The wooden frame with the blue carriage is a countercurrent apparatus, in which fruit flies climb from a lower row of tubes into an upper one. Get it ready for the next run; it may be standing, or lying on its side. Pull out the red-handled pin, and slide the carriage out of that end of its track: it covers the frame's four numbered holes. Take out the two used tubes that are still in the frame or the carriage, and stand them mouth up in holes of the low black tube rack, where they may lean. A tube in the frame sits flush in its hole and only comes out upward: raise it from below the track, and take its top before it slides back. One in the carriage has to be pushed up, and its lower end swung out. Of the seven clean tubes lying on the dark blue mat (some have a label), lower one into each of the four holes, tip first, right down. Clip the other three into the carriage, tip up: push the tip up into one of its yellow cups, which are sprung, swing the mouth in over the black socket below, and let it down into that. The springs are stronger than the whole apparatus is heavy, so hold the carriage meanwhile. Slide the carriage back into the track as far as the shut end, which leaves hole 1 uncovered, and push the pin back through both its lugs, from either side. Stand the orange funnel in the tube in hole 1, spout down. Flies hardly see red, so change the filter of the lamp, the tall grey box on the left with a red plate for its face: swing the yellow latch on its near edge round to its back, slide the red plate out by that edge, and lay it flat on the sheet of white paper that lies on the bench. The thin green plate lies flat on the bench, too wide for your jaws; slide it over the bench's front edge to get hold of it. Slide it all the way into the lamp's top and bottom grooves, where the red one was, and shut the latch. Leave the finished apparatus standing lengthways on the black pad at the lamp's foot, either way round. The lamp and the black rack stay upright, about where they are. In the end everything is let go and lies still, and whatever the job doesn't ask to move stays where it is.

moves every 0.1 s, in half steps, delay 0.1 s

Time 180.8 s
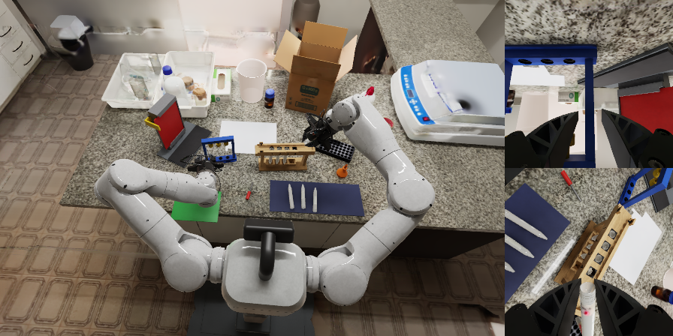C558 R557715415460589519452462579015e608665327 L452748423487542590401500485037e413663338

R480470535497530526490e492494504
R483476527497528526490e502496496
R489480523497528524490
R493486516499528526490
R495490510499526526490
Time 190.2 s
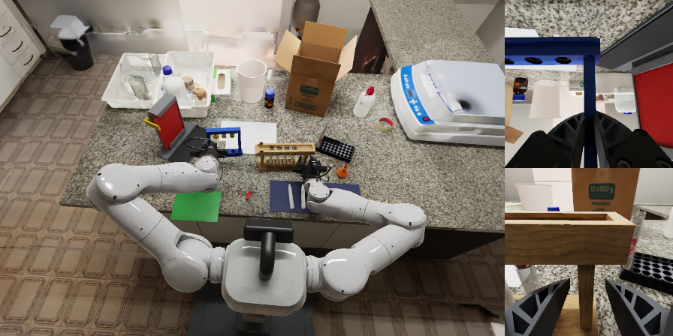C558 R567758426499526597600500501040e623702321 L459731429493543590400500493012e412657331

R500500506 L532452494502506500490
L528458495502506500490
L524466497e494500490
L518476499500504498490e492504494
R498498500500500500461 L518490499
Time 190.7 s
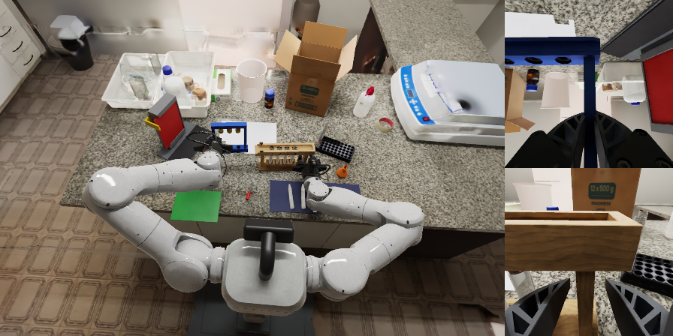C558 R567758428499526597600499501040e622702322 L466722427497542590400500497012e411655327

R498498500500500500461 L516494501
R500500500500500500475 L518494501
R500500500500500500487 L516498501
R500500500500500500487 L516498501
R500500500500500500487 L514500501
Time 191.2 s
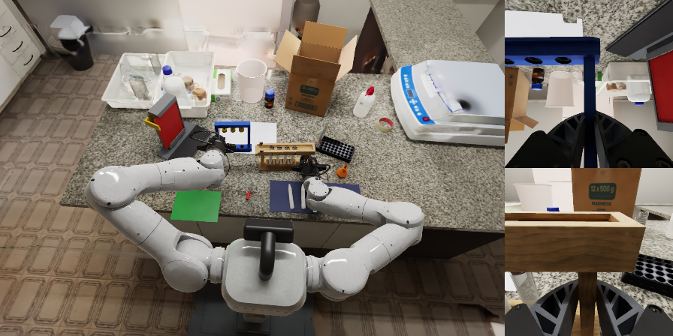C558 R567758428499526597600500501014e622702322 L469720427499543590400501498012e412654328

L510500501
L506500502
L502498500
hold
hold
R500502500
R500504500
R500504500
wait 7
L506500502502502500490
L510502501
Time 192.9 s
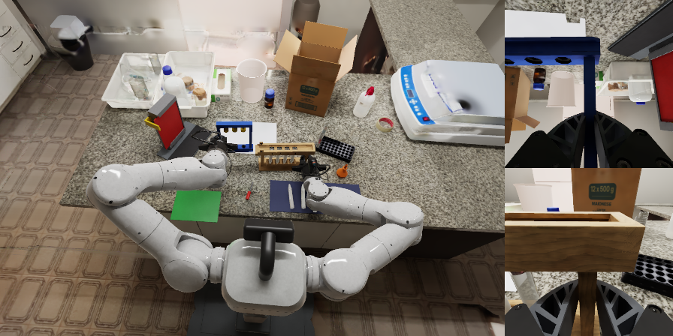C558 R567758428499526597600500501014e622702322 L471720427499542591400501498012e413654329

L514504501
L514504501
L508502502
L508504502
L510506501
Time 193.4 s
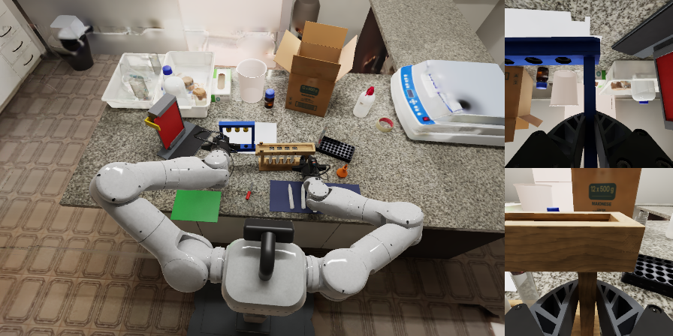C558 R567758428499526597600500501014e622702322 L473720428500542591400501499012e415653331

L512506501
L512506499
L508504500
L508504500
L510504501
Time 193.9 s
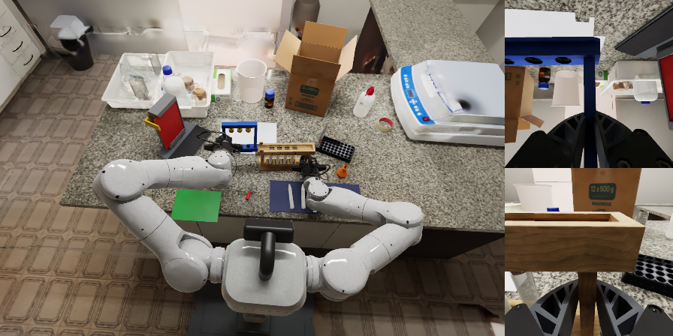C558 R567758428499526597600500501014e622702322 L476721428500542591400501499012e417653333

L512504501
L512504499
L510504499
L510504501
L510502501
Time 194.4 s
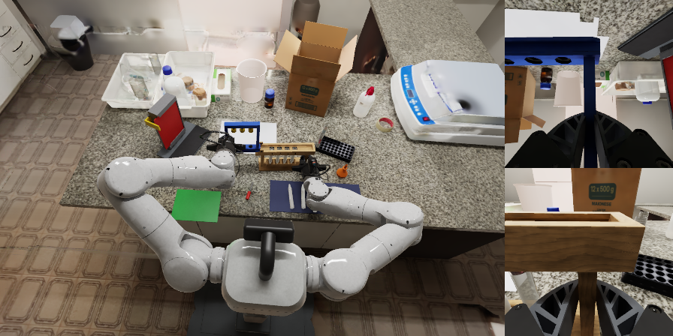C558 R567758428499526597600500501014e622702322 L478721428500542591400501499012e419652335

L512502499
L512504499
L512504501
L512504501
L512502499
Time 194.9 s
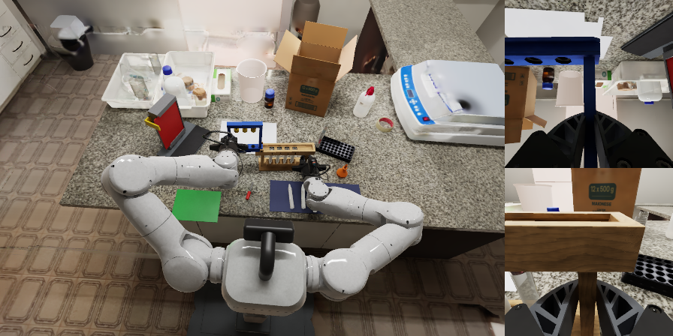C558 R567758428499526597600500501014e622702322 L481721428499542591400501499012e422652336

L514502499
L514502501
L512504501
L510504499
L512504499
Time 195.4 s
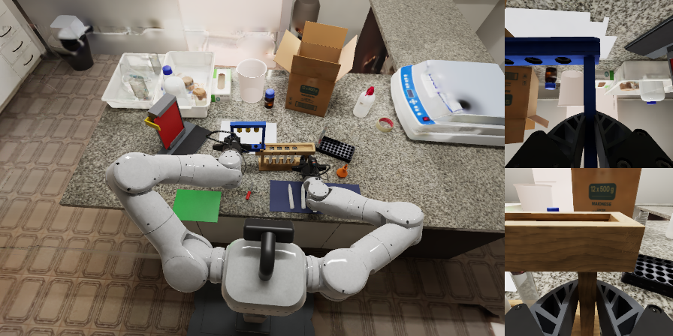C558 R567758428499526597600500501014e622702322 L484721428500542591400501499012e424651338

L514504499
L514504501
L512502501
L506504500e500508508
L502504500e496508506
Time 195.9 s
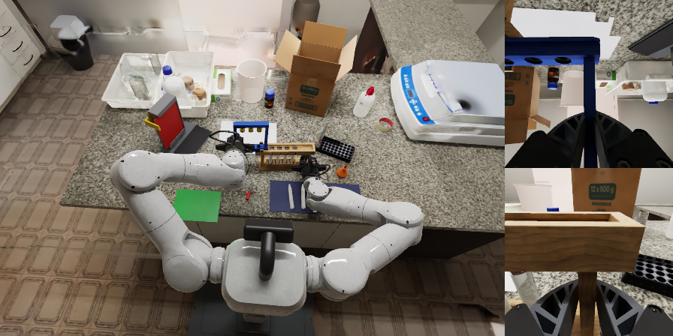C558 R567758428499525597600500501014e622702322 L487721428500541591400501499012e426651339

L500504500
hold
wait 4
L516502499
L534502500
L546502500
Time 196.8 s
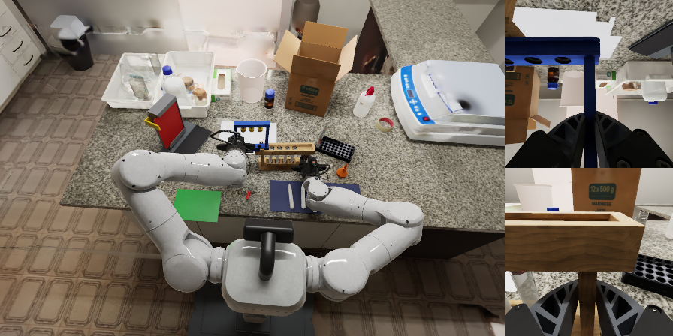C558 R567758428499525597600500501014e622702322 L489721428499542591400501498012e428652341

L548502498
L554502497
L562502499
L570502498
L572504498
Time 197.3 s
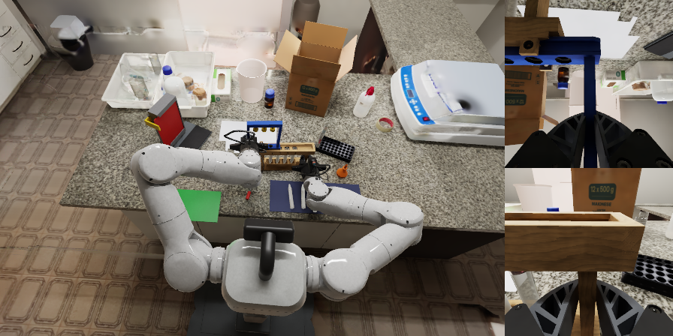C558 R567758428499525597600500501014e622702322 L502721428499542591400501498012e439652346

L572504498e553516527
L572504498e551518525
L570504498
L572504498
L568504497
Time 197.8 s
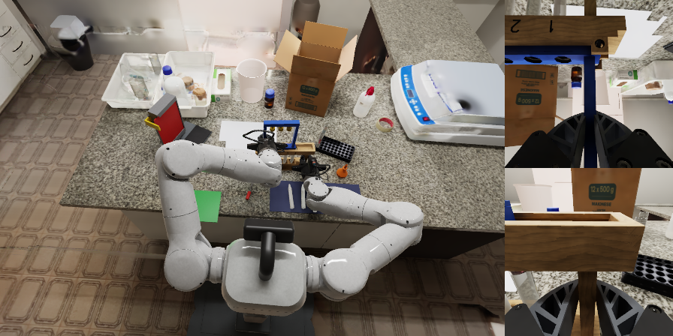C558 R567758428499525597600500501014e622702322 L519720429499541591400501498012e452654351

L558504495
L546504498
L530504496
L524504497
L524502497
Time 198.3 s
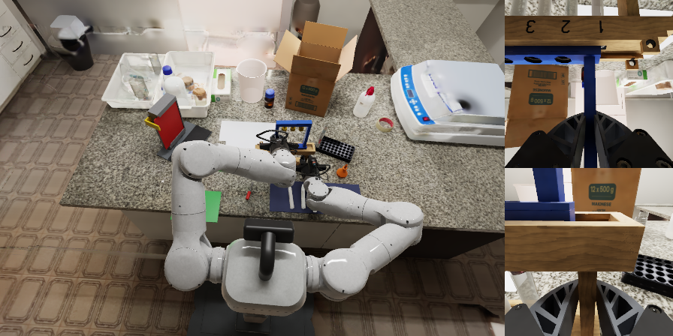C558 R567758428499525597600500501014e622702322 L530720429499541591400501498012e462656353

L524504497
L522504497
L518504497e522494493
L516504497e520492493
L520502497
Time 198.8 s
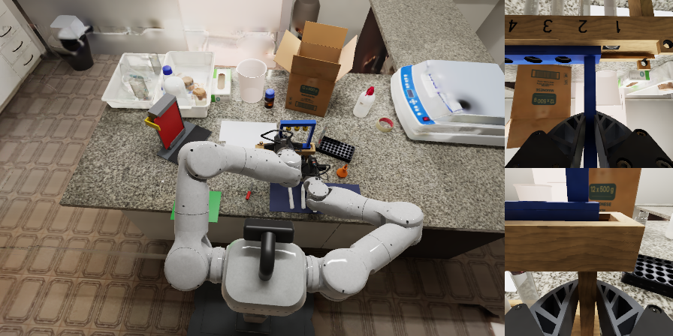C558 R567758428499525597600500501014e622702323 L534720429499542591400501498012e466656353

L518502497
L514504497
L510504496
L506502496
L504502496
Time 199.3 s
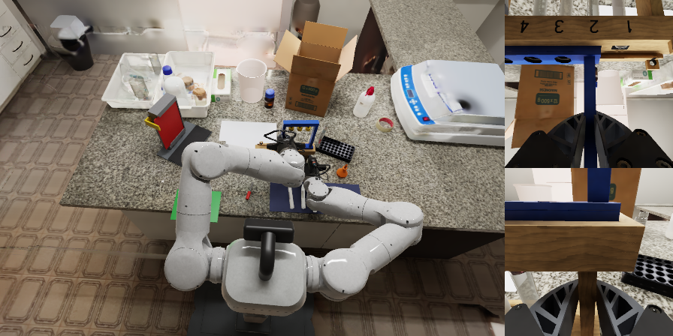C558 R567758428499525597600500501014e622702323 L536720429499541591400501498012e469656352

L504504498
L504504498
L504502496
L504502496
L504502498
L504502498
L504502498500502500523
L504502498500502500523
L500502498500500500517
L496498502
L496498502
L496498502
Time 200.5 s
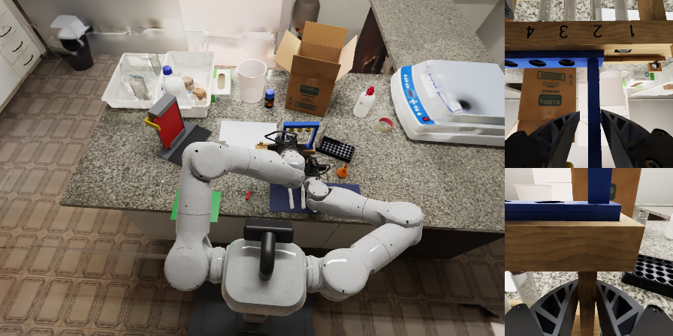C558 R567758428499525597600500501014e622702323 L537721428500542591400501500034e469656352

L498498502
R500502498498500500527 L499486474
R500502498498500500527 L499474448
R500498500502500500521 L505462446500508500511
R500494502 L504458454498512500511
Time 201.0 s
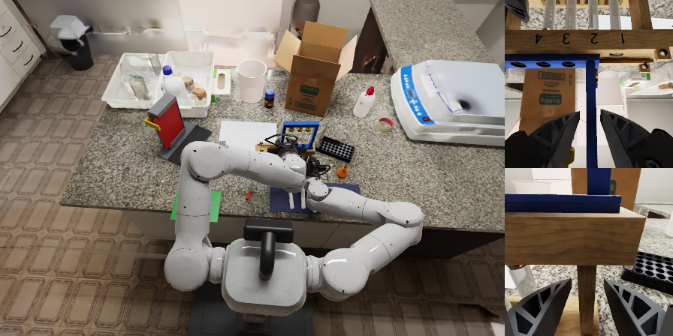C558 R567759428499526596600499501038e622702322 L537719421500542591400501500036e467653351

R501486474 L503450474494520498506
R501472448 L507446488492528496500e427472480
R501472440500496500500 L502442500492532494500e415482480
R503474444500494498500 L504438504492536496500
R504482454500488492494 L502438508490534497500
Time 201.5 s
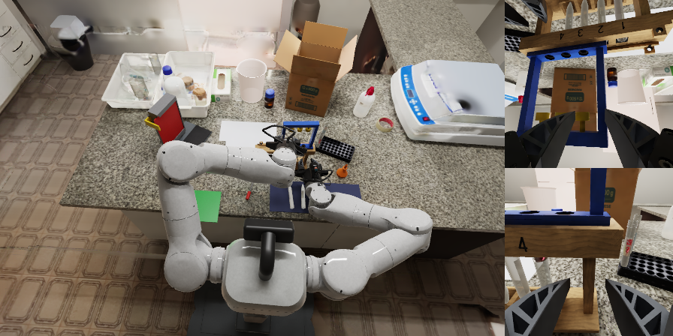C558 R567755418498526596600499503040e626701315 L539707416522549584403502525044e452648346

R502488462499482486494 L504438508490534495500
R507494472499478482500 L503442510492534494500
R505498480499472480500 L501448512494534494500
R509500484499470480500 L503456512494534494500e450528503
R511502483499472478500 L501464512496534494500e460532508
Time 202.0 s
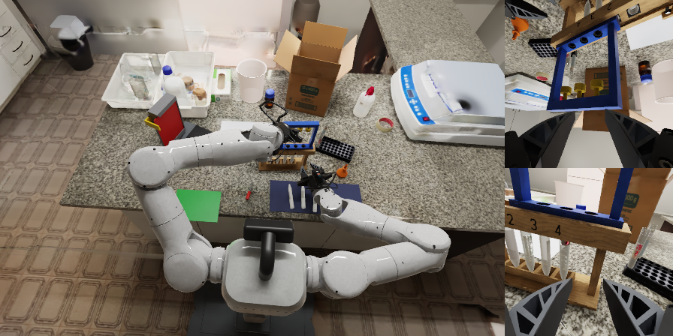C558 R565753409480529593595484526035e631699301 L541695417550555567417507556044e435650343

R513502483501474478500 L501478514496536494500
R511500483501472480500 L501484516498536496500
R513502485499472478500 L499490516500534494500
R513500485499472478500 L499498516500534494500
R511498485499472478500 L499508518502534494500
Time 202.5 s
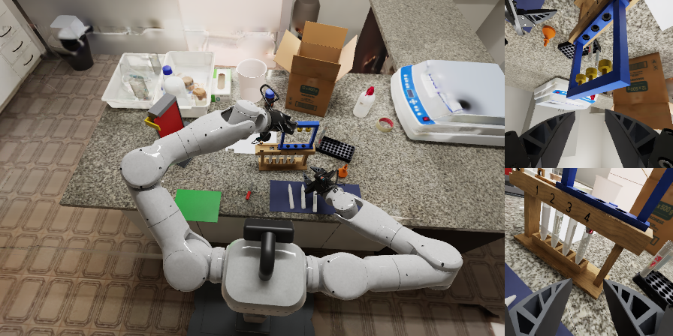C558 R566755404460537584579467552035e633699290 L543689419572553545442510581044e429657346

R511498487501472478500 L499514520504536494500
R509498488501472478500 L499520520506536494500
R509498488501472478500 L499526522506534494500e516542531
R509498488501470478500 L499532520506536494500e526542535
R509498488501470480500 L501528518506536494500
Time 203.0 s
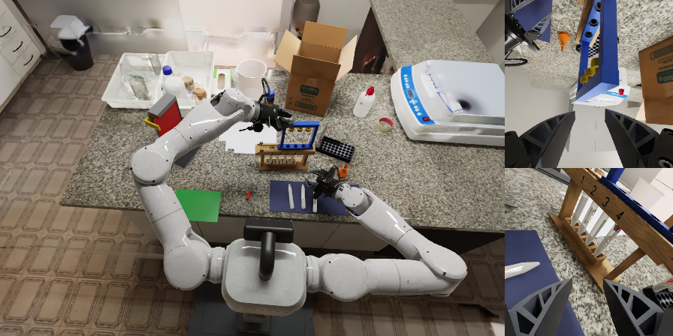C558 R567756399447548570553454572035e633699286 L543692423586547520474507596044e431666352

R509498488501472480500 L501532520506534496500
R507498486501470478500 L501530520506536494500
R503498486501470478500 L501524514502520498500
R505498488501470478500 L502516508
R505498488499470478500 L502504500
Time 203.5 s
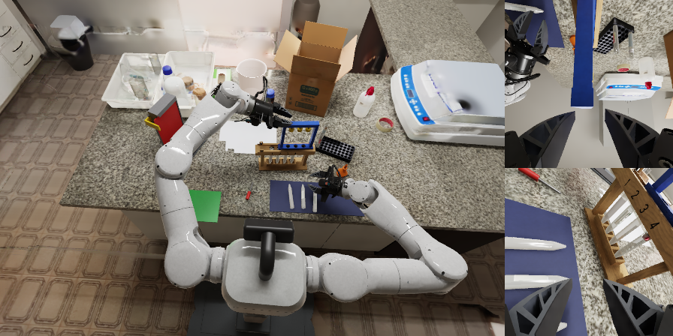C558 R568757393440560553520448583035e633698288 L543697427591542499500503600044e442673359

R505498488499470478500
R503498488501468478500
R503500488501468478500 L500504498
R505500486501470478500
R505498486501470478500
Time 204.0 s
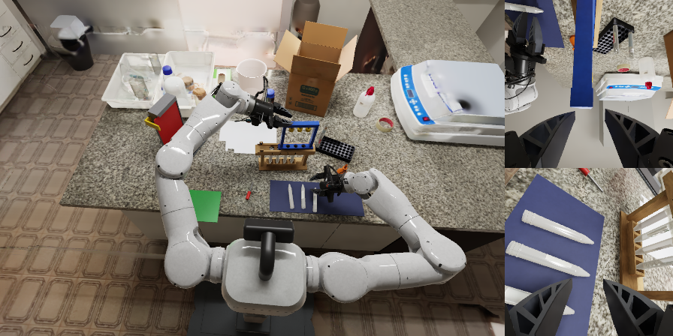C558 R569759388441573533485449585035e633695293 L543697427591542499500503600044e443673360

R503498486499468478500
R503500486499468478500
R503500488501470478500e495498524
R503500486501470478500e495498524
R501500486501468480500
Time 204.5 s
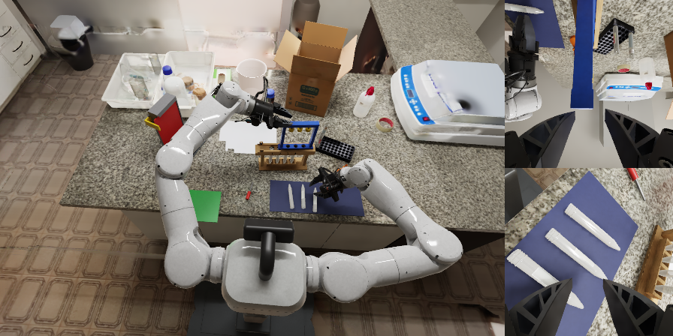C558 R570759383450585516451457576035e631692300 L543697427591542499500503600044e443673360

R503502486499468478500
R505502486499468478500
R503500486501468478500
R505502486501470478500
R501502482499468478500
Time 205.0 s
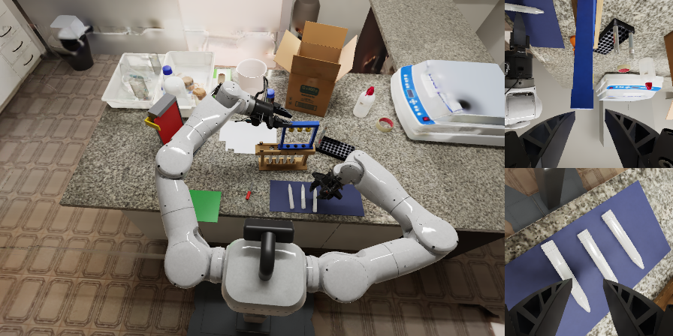C558 R571761378465594502424470558035e629689306 L543697427591542499500503600044e443673360

R503502482499468478500
R503502484499468478500
R503502484499470480500
R501502488499474482500
R501502490499478484500e487472517
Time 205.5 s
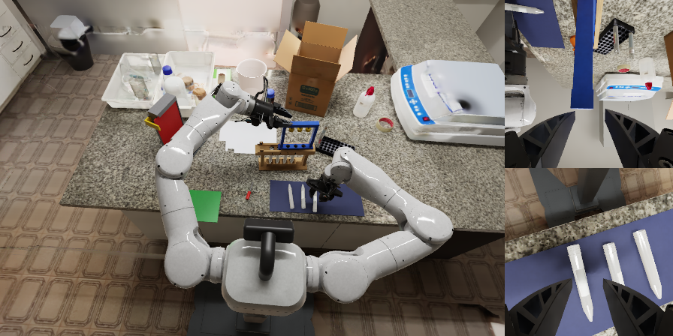C558 R572761374484599494407487535035e626686312 L543697427591542499500503600044e443673360

R501502490499480486500e487468515
R503500490499480486500
R503502490499480486500
R502500492499486490500
R500500496500494496500e492480502
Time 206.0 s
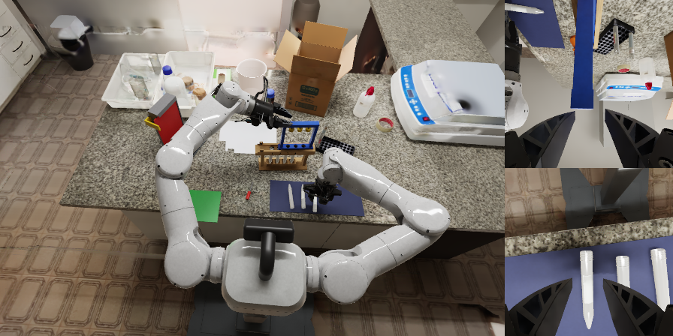C558 R573762371497600491402499519035e624681316 L543697427591542499500503600044e443673360

Re496482500
hold
hold
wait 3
R500520500 L520508493504498500500
R500542498 L541518488508498500500
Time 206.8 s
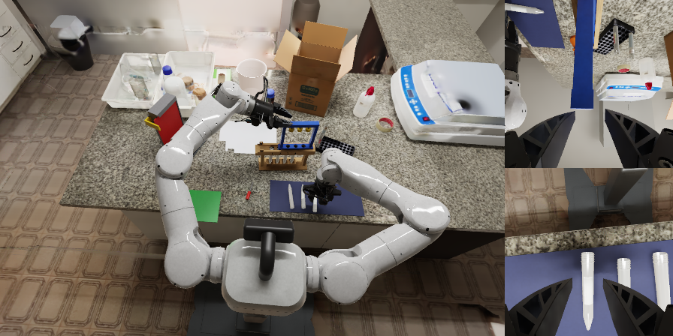C558 R573763371499600491401500517035e623679316 L544698427591542499499503600044e443673360

R500546492 L545516488
R498538492 L542514494
R498524496 L526508497
R500516496e496490504 L510500499
R500508498e496488502 L502494502502500498460
